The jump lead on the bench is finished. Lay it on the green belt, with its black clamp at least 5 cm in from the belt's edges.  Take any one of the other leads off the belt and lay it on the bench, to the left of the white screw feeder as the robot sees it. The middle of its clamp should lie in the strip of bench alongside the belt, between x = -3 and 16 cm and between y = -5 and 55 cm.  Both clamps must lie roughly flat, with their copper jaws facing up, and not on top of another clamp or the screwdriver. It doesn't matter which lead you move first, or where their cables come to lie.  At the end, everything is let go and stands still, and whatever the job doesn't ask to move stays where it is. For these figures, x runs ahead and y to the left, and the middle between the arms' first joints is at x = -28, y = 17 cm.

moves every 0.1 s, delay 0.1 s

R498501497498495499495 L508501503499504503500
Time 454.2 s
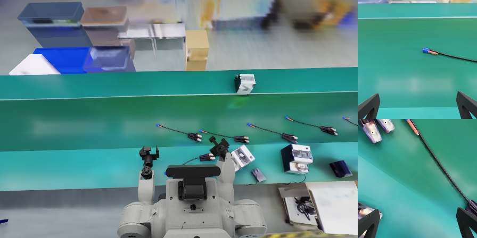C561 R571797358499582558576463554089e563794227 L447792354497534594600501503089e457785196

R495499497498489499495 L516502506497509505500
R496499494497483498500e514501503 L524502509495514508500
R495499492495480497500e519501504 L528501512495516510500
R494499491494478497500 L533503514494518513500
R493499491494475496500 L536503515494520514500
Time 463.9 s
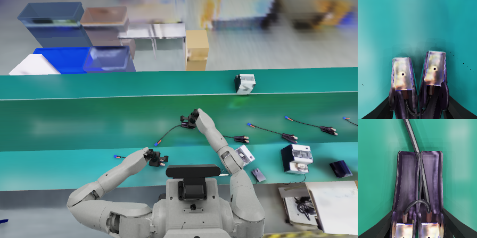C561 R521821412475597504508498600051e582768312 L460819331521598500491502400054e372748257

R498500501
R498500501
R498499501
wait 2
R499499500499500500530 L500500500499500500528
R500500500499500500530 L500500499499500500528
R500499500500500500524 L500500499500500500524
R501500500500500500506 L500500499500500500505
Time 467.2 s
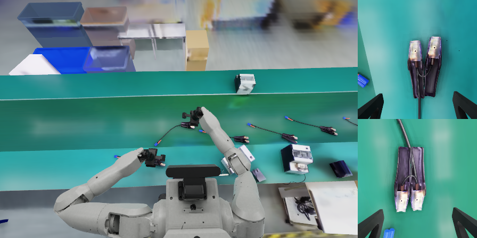C561 R525802412475595517508484598080e592767310 L457801332522597512491515401081e365737253

hold
hold
hold
hold
hold
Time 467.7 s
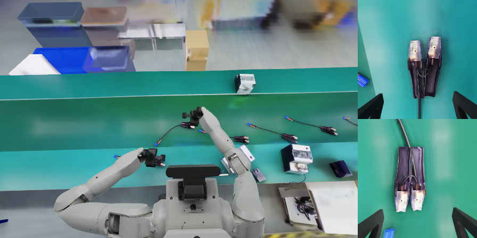C561 R525802412475595517508484598080e592767310 L457801332522597512491515401081e365737253

hold
hold
hold
hold
hold
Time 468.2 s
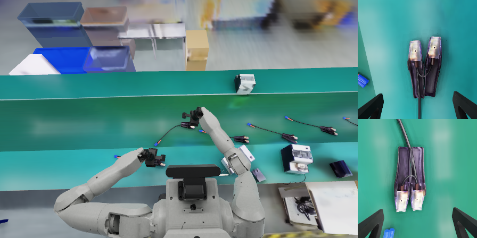C561 R525802412475595517508484598080e592767310 L457801332522597512491515401081e365737253

done
